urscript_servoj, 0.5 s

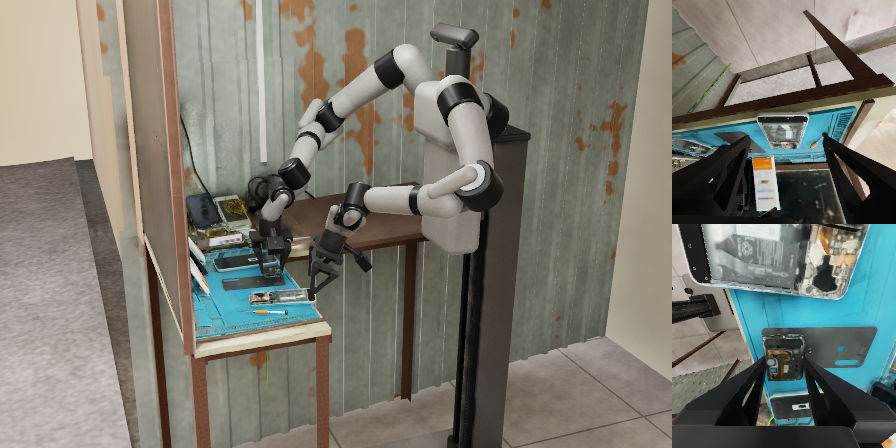R joints -50 25 -68 -94 -6 64 -57, 447 -53 37, 1 3 -100, 99 -12 1, 46. L joints -32 55 -59 -126 -87 -36 -54, 380 82 51, 40 -11 -91, 25 97 -1, 89. Camera 895 1711 816, -31 -89 -34, -94 33 0
servoj([-0.8640, 0.4401, -1.1895, -1.6434, -0.1089, 1.1099, -0.9889]) # right
rq_move(125) # right
servoj([-0.5602, 0.9678, -1.0269, -2.1937, -1.5173, -0.6273, -0.9465]) # left
rq_move(3) # left

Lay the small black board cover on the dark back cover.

servoj([-0.8366, 0.4257, -1.1878, -1.6140, -0.1237, 1.1045, -0.9700]) # right
rq_move(139) # right
rq_move(0) # left
